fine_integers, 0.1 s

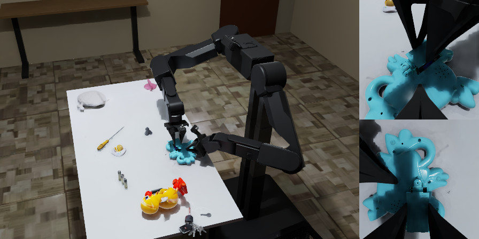R 372 87 60, 2 26 -97, 100 -5 0, 28. L 334 130 39, 62 -58 -52, -68 -73 1, 0. Camera 857 1492 1202, -27 -78 -56, -94 33 0
37218,8655,6035,-21338,-20400,-2825,2775,33449,13003,3896,22979,-8976,12802,0

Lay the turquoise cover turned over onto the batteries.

37139,8600,5436,-21339,-20356,-2779,2307,33271,13536,2638,23146,-8987,12691,0
